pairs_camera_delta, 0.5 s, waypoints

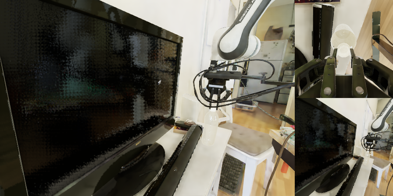R 319 43 702, -2 97 24, 93 11 -35, 25. Camera 434, 2 -97 -25

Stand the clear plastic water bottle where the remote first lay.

position x=+76 y=-74 z=+92 rotation rx=+0.1 ry=-0.7 rz=-0.3 grip=-25
